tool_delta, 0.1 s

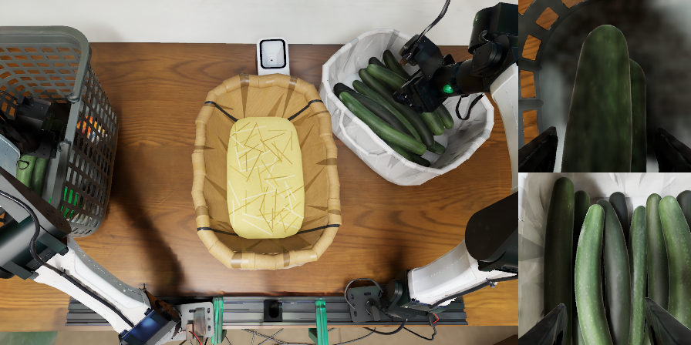R 322 570 389, -29 87 40, 73 -7 68, 46. L -537 725 350, -21 82 53, 94 32 -13, 61. Camera 789, 1 94 33, 100 -2 0

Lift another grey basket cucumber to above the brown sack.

R502493492503501498501 L504496499500502498501
